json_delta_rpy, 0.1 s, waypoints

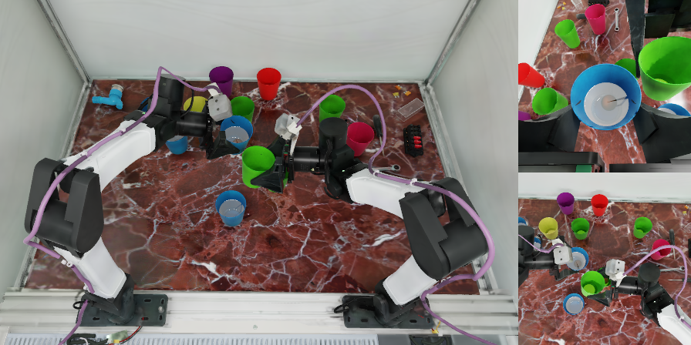R 293 -4 179, 13 98 -15, -98 15 14, 69. L 375 54 193, 17 -91 -37, -98 -14 -13, 70. Camera -170 -6 923, 52 0 -86, 1 -100 1

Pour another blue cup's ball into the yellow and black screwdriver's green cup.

{"right": {"position": {"x": 1.0, "y": -0.4, "z": -2.3}, "grip": 0.72}, "left": {"position": {"x": -2.9, "y": -9.7, "z": 50.4}, "rotation": {"roll": 21.1, "pitch": -30.1, "yaw": -9.4}, "grip": 0.73}}
